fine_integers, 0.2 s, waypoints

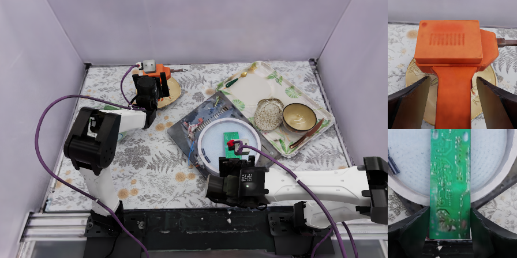R 147 -96 109, 76 -5 -65, 0 -100 8, 54. L 525 199 123, 97 4 -23, 5 -100 4, 65. Camera -127 25 847, 51 2 -86, 0 -100 -2
14730,-9593,10942,27827,540,12867,5412,52534,19852,12338,-24585,-1037,-19454,6526

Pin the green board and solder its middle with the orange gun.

14748,-9598,10943,27837,538,12859,3982,52567,19651,8352,-25102,-685,-18530,2450
